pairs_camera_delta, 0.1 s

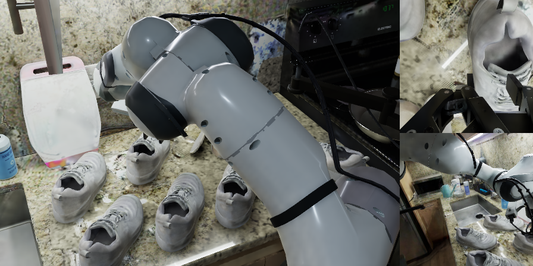R -132 11 1343, 0 75 66, -93 -25 28, 45. Camera 883, 0 -82 -57

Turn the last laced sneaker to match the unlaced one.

position x=+45 y=+7 z=-7 rotation rx=+2.2 ry=+7.8 rz=+2.6 grip=+1
